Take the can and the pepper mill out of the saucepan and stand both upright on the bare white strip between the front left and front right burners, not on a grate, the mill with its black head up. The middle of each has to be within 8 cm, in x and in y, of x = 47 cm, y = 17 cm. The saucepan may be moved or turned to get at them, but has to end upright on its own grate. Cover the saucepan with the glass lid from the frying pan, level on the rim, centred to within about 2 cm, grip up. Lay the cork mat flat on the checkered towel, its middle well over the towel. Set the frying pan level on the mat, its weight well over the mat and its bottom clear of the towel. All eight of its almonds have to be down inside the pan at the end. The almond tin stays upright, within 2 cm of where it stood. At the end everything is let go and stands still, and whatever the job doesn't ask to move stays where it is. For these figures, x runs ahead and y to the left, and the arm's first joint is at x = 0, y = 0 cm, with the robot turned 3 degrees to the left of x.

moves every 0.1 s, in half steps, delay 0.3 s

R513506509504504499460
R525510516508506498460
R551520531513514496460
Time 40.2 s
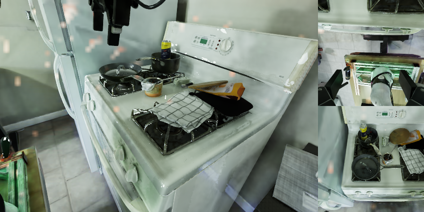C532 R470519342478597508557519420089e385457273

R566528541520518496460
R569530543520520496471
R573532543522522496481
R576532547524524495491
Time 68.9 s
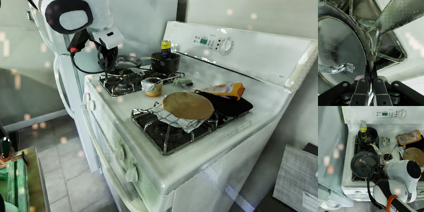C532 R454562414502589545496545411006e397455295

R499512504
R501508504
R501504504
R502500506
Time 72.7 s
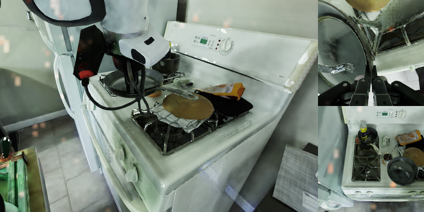C532 R484558355497590543515543411006e387456277

R586504496501490512495
R589504497501490512495
R587504498501490512495
R587502498501492512495
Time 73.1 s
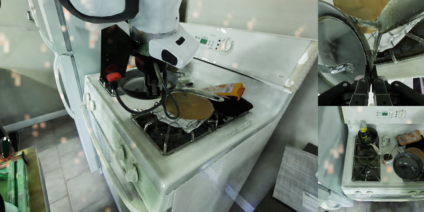C532 R497557351496590544517544412006e397455281

R587502500503492512495
R585502500503492512495
R585504500503492512495
R580506504505492511495
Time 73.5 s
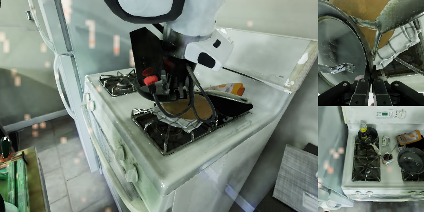C532 R512557349495590542520542412006e409455288

R573508506505492511495
R545506510505494511495
R528516511506494513495
R514522513508494512495
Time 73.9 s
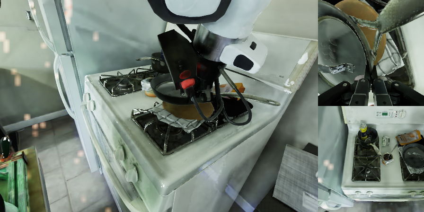C532 R526558347494591541522541411006e421458293

R507524510508494512495
R503520510507496510495
R494518508507496510495
R488516510507498510495
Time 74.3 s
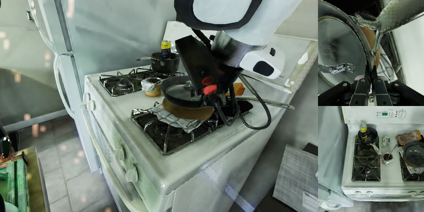C532 R534561347493591540523541412006e428460297

R484516511507498510495
R482516509507498510495
R482514509507498508495
R484514509507498508495
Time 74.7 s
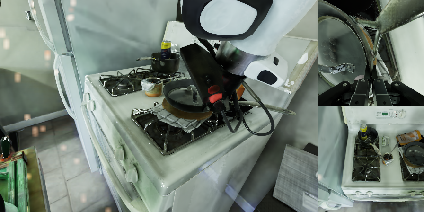C532 R536564347492591540523541412006e431462298

R484512509509498508495
R484510509508500506495
R484508509506500507495
R484508509506500507495
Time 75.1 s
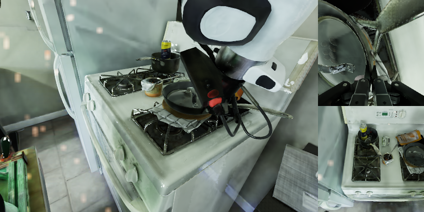C532 R536566347491591540523541412006e432462299

R484508509506500507495
R484508509506500507495
R483506507504500507495
R482504503502498506495
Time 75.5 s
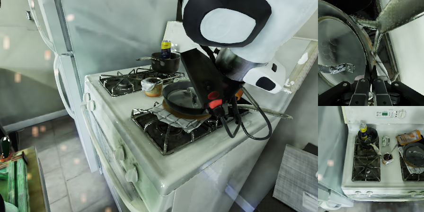C532 R536567347491591541523542412006e433463299

R484502503
R486500502
R488500501
R492500500
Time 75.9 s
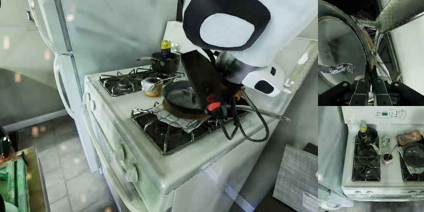C532 R536567348490590543522544413006e433463299

R494500500
R496500499
R498500499
hold
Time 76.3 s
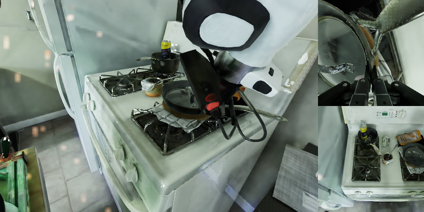C532 R534567349489590543522545413006e433463299

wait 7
R498500499500500500523
R498500499500500500523
R499500498500500500521
R503508495500502500510
R503518495
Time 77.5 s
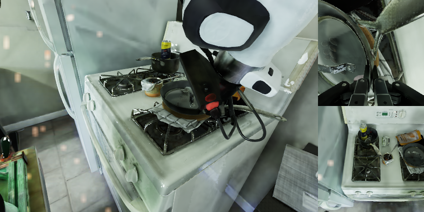C532 R534567349488589543523545414013e433463299

R503522495
R503520495
R507516496
R510512499
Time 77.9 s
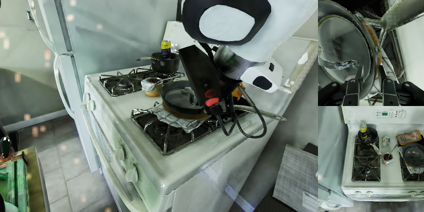C532 R533565349488589544523545414028e432462299

R511506501
R509502502
R507500502
R508486498
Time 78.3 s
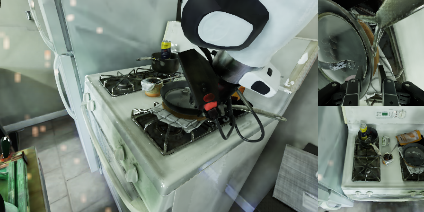C532 R533567348487589543522545413028e432462299

R506474492
R508446479
R508422469
R495400474498494499500
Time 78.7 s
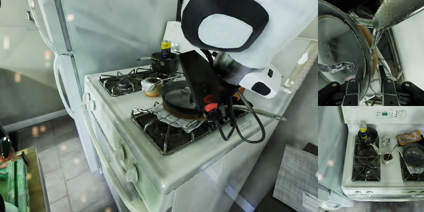C532 R534567348488589543522545413028e433463299

R482386482495490497500
R458384520492484494528
R440388553489480491528
R432408574489480491524
